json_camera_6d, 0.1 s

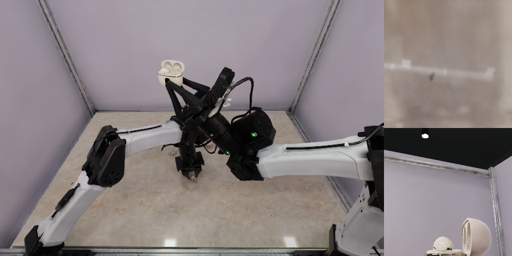R -35 -92 405, -69 -69 -21, 40 -61 69, 23. L 1 188 772, 12 78 61, 97 -22 8, 25. Camera 674, -2 -75 -67
{"right": {"position": [-0.035, -0.092, 0.405], "rotation": [0.606, -0.388, -0.694, 0.399, -0.606, 0.688], "gripper": 0.023}, "left": {"position": [0.001, 0.188, 0.772], "rotation": [-0.199, -0.582, 0.788, 0.972, -0.219, 0.084], "gripper": 0.025}}

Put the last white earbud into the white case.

{"right": {"position": [-0.035, -0.092, 0.405], "rotation": [0.605, -0.388, -0.695, 0.400, -0.606, 0.687], "gripper": 0.000}, "left": {"position": [0.001, 0.193, 0.777], "rotation": [-0.204, -0.582, 0.787, 0.972, -0.217, 0.091], "gripper": 0.024}}
